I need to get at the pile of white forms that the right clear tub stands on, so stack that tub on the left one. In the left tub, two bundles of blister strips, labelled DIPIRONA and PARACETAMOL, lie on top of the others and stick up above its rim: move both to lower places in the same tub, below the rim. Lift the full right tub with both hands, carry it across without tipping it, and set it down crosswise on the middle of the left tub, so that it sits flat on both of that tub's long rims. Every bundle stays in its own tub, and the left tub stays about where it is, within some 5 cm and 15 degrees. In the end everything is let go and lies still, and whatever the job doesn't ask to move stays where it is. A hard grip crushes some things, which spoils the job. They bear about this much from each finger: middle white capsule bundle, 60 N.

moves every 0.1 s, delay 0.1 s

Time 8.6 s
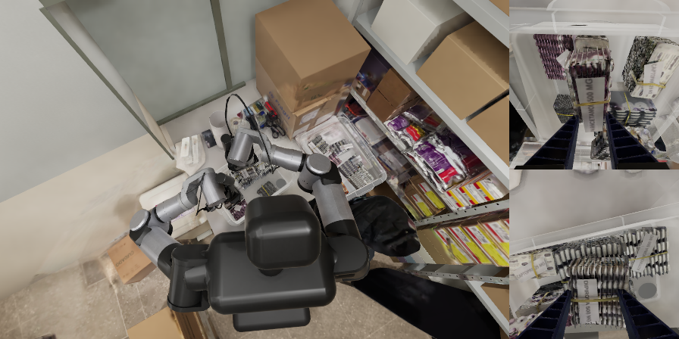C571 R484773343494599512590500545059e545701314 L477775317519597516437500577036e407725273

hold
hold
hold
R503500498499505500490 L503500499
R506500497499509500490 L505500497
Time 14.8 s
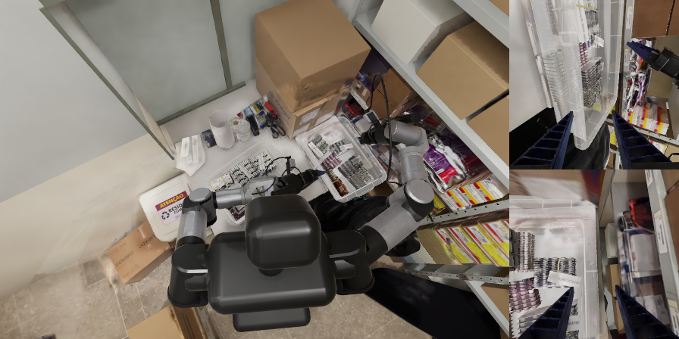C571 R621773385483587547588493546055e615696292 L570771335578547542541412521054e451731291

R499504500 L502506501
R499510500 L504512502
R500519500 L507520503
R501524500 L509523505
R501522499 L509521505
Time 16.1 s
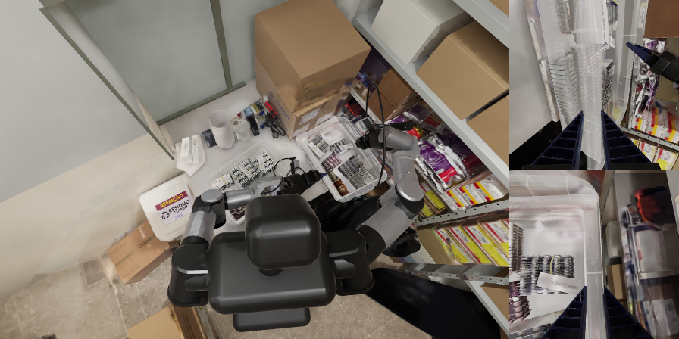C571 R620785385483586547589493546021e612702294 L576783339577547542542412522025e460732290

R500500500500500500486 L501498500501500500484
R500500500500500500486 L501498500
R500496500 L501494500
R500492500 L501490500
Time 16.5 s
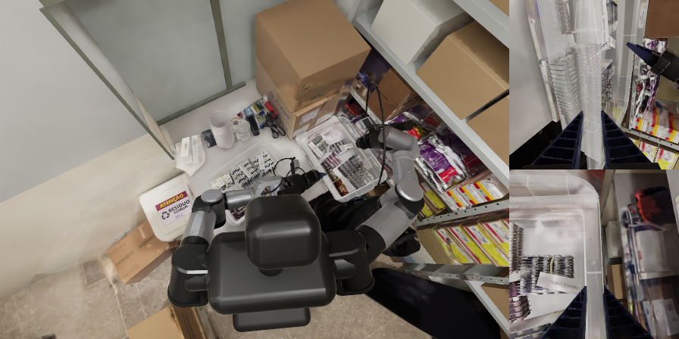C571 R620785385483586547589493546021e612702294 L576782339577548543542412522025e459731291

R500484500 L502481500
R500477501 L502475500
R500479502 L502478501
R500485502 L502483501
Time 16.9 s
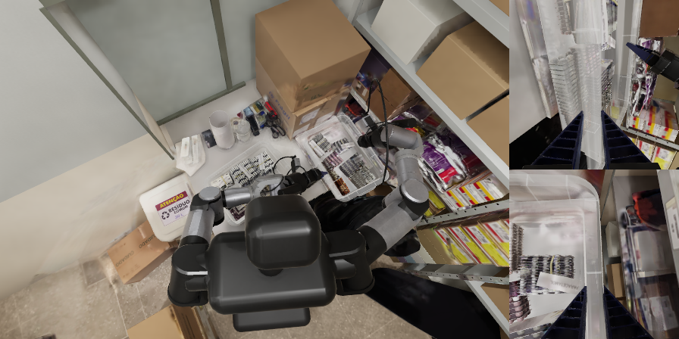C571 R621779385483587547589493546021e614699293 L576776339577548542543412521025e458730292

R500492501 L502490500
R500495502 L502494501
R499497502 L501496501
R499497502 L501496501
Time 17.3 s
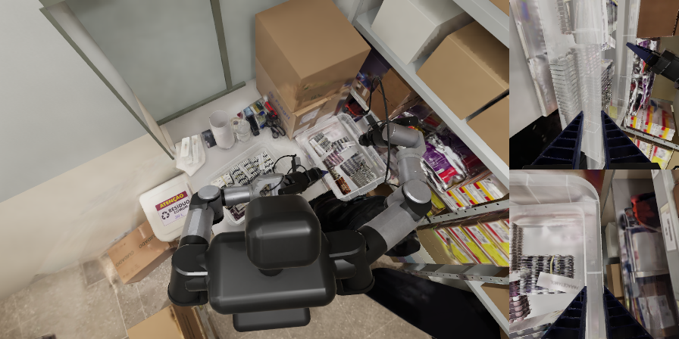C571 R621777385483587547589493546021e615698292 L576774338577548542543412522025e458729293

R499498501 L501496500
R500498501 L502496500
R500498501 L502497500
L501497500
L501497500
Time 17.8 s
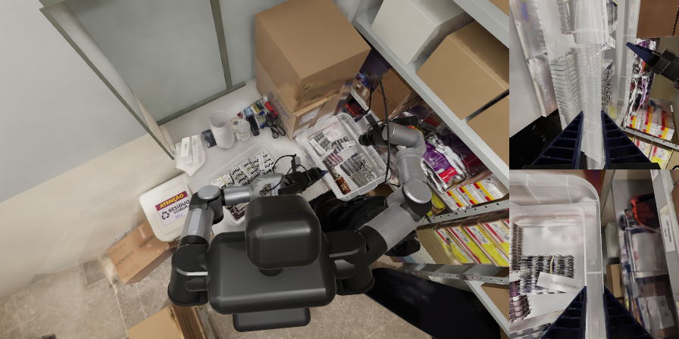C571 R620777385483587547589493546021e615697292 L576774339577548543543412521025e457729293

L501498500
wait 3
R497496499 L498495498
R494492497 L495490497
R488482494 L489481493
R483475491 L484474490
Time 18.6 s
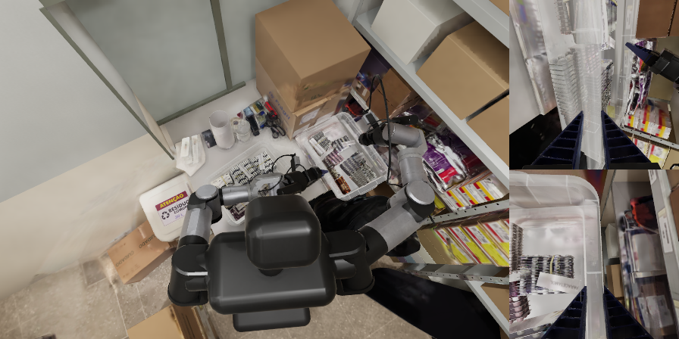C571 R618773384483587547589493545021e617694290 L574770338577547543542412521025e453728294

R476467488 L478467486
R472464484 L474464483
R464468482 L466468480
R457475480 L459475479
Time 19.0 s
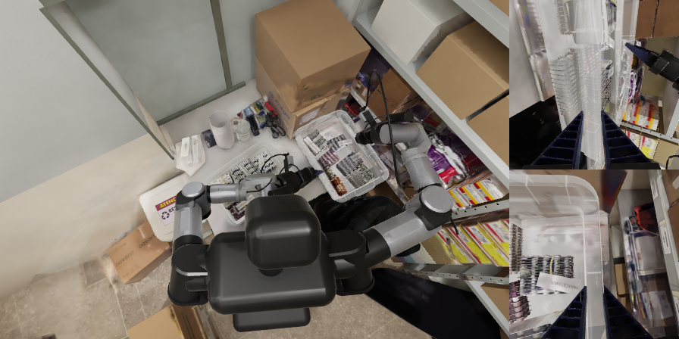C571 R608759378483587547589493544021e622685284 L563756332577547543542412521025e440724295

R448486477 L450486475
R443492474 L445493472
R439496473 L441498471e442502464
R438497472e499506504 L440499471499501500490e441498457
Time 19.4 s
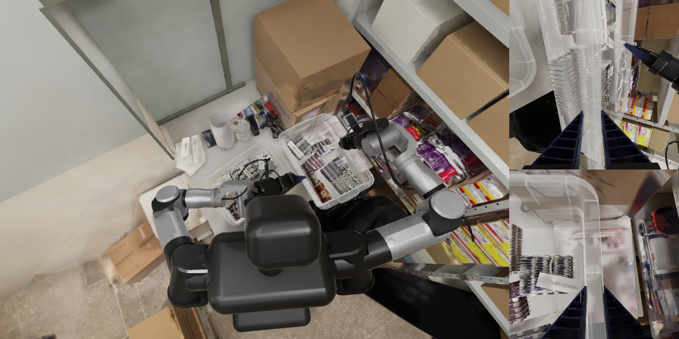C571 R586754369483586547590493544021e623680281 L541751323577547543542412520025e419720287

R437498474e495515511 L439501472
R437498477 L439502475
R434498485 L438502481
R432498492501497500490 L438503487499498501490
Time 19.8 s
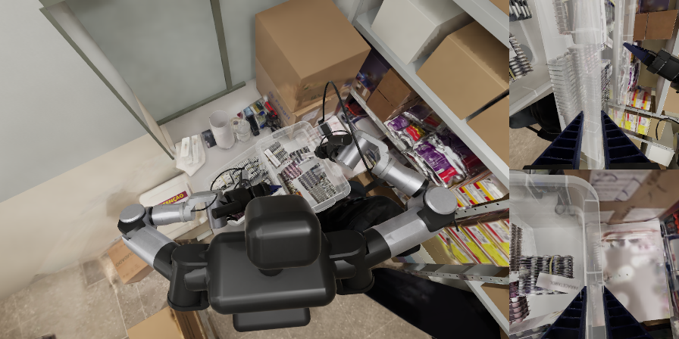C571 R560754360483587547589493545021e618686289 L516750314578546542541411521025e397710269

R431498499501495500490 L438504492499496501490e467452450
R430499502501495500490 L439505494499495500490e476450452
R431501502501494500490e452525535 L441506493499494501490
R432502499500492501490e450522530 L444507489499493501490
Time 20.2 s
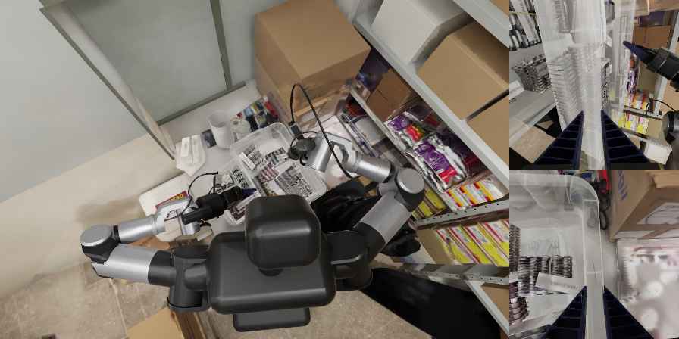C571 R533754360481586547586492550022e603694303 L491750311576546546540411523025e385692250

R439504496499492501490 L452509487499492501490
R445505495500492501490 L457511485498491501490
R458507495500494501490 L467513488498493501490
R469509495500495501490 L474514490499495501490e502494477
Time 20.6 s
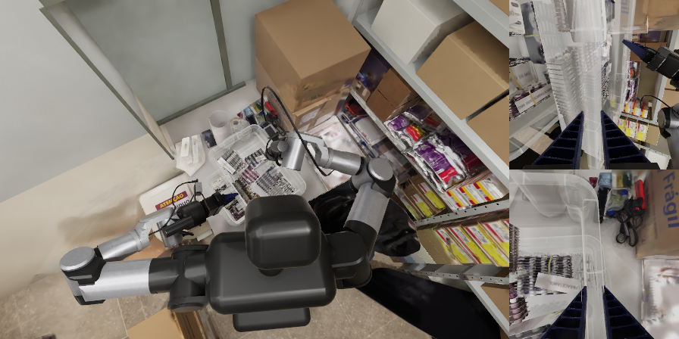C571 R512756360476586545581492558022e589700311 L476752307571546553538411526024e384683236

R482509497 L484514495499497501490
R493508498 L492513498
R497505499 L496510500
R498504499 L496509500
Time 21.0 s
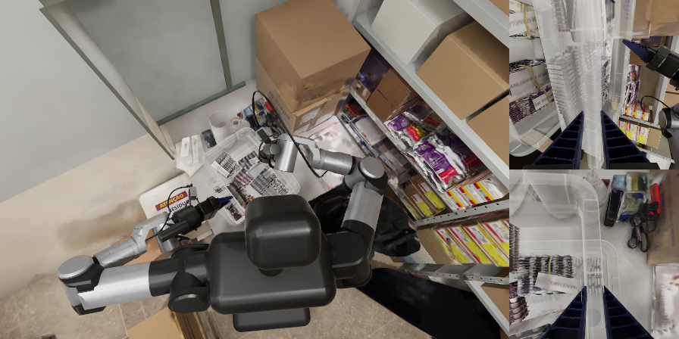C571 R509759359475586544580492560021e585702312 L473755306570546554537411526024e384683232

R497502499 L496507499
R497502498 L496507499
R497502498 L496506499
R497501498 L496506499
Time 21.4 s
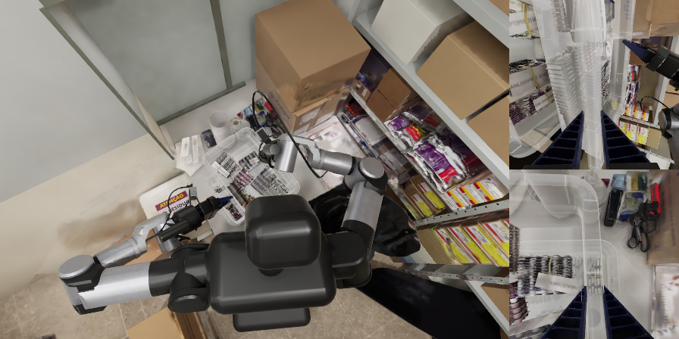C571 R509759360475586544580492560021e585702312 L473755306570546555537411527024e384684232

R497501498 L496506499
R498501498 L496506499
R498501498 L496505499
R498501499 L496504499
L497503500
L498502501
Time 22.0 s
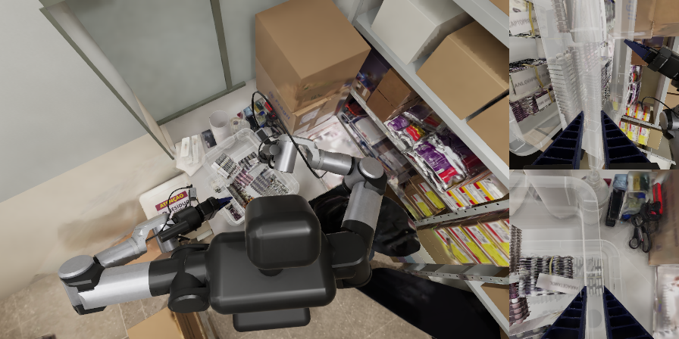C571 R508760359474586544579493560021e585702312 L473756305570547554538411528025e384683232

L499501501
hold
hold
R500500500500500500525 L499500500500499500528
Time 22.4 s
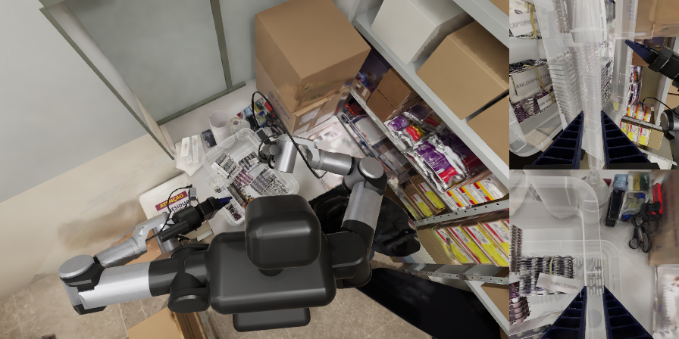C571 R508760359475586544580493560021e585702312 L473757306570547554538412528025e384684232

R500500500500500500525 L499500500500499500528
R502500501500501499519 L501499499500500499521
R503500502 L502500499
R503500502
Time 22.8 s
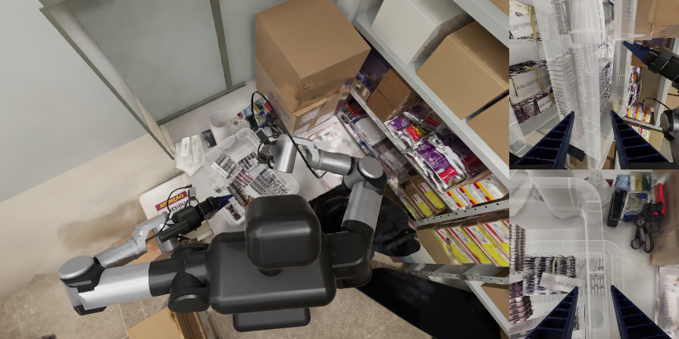C571 R507759359474586544579493560044e584702312 L473756306570546555538411527051e384684232

R503501501
R502501501
R501495500 L494497495
R501489500 L488493491
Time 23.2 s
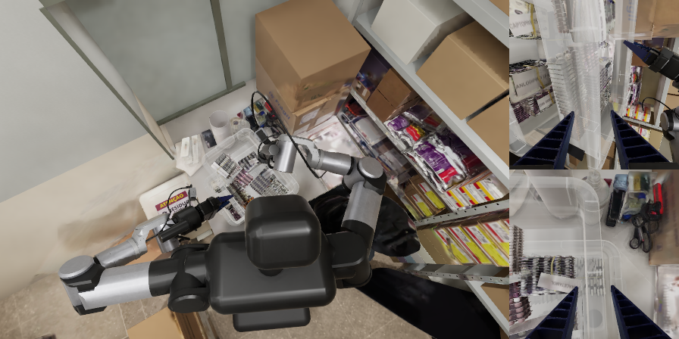C571 R508759359475586544580492560044e585701313 L472756305569546555537411528051e384682230

R503476501 L479486483
R506468501 L473480476
R513468503 L475482476e514462473
R520472502 L477485478e514469474
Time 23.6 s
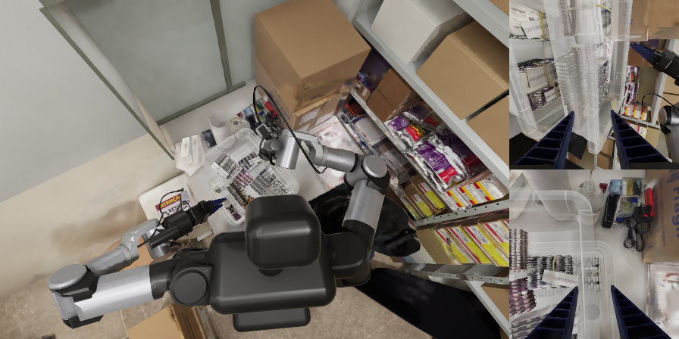C571 R511749359475586544580493560044e587697313 L464751299570546556536411527051e386672225

R518481502 L487492486e509481485
R512487502 L495498496
R506494500
R502498499
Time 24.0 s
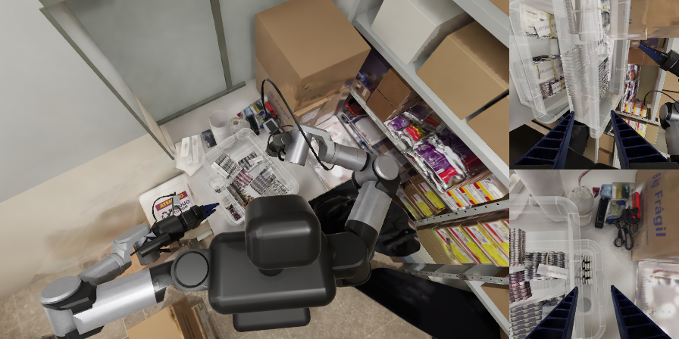C571 R517743360475586544580492559044e591693312 L460749296569547555538412528051e389667220

hold
hold
hold
hold
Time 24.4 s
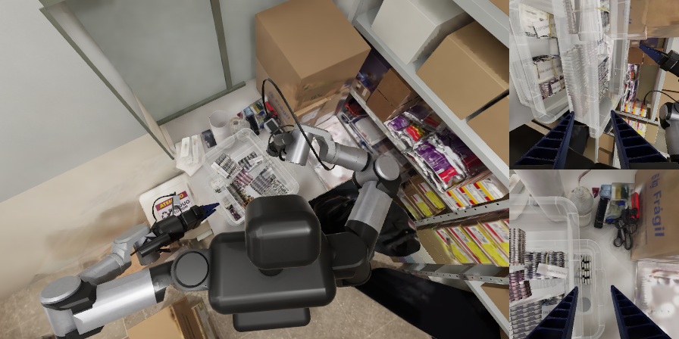C571 R517743360475586544580492560044e591693311 L460749296569547555537412528051e389667220

hold
hold
hold
hold
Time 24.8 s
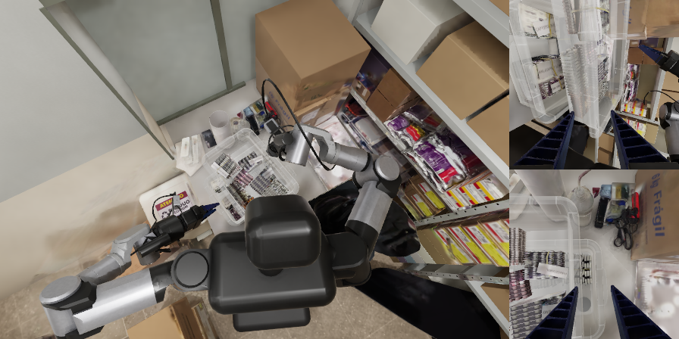C571 R517743360475586544580492560044e591693311 L460748296570547555537411528051e389667220

hold
hold
hold
hold
